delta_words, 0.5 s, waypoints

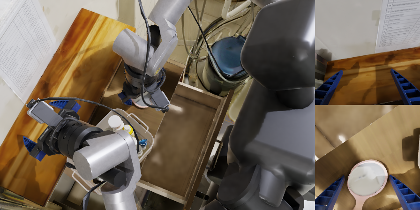R -45 1128 430, 0 100 0, -80 0 -59, 93. L -299 964 286, -70 57 42, 53 2 85, 102. Camera 1112, 0 95 33, 100 0 0

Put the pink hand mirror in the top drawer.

R left 1 up 15 away 4 tipnear 1 cw 1 close 1
